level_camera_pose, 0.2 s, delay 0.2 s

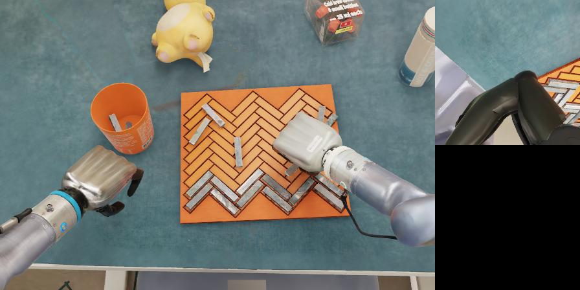R 96 825 359, -16 97 -20, -77 1 63, 11, tips -28 99 101, -50 116 127, -52 80 88, -62 79 67, -76 79 55. L -208 776 279, 28 94 -19, 56 0 83, 17, tips 16 97 108, 39 118 132, 41 76 89, 54 80 72, 68 78 57. Camera 862, -6 90 44, 100 6 0
R524706340484597480423501563011t500500500i500500500m500500500r500500500l500500500 L448694320528594481556500583017t500500500i500500500m500500500r500500500l500500500

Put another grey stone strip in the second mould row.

R526711335485597480421500562000 L448694320528594481556500583022t500500499i500499500
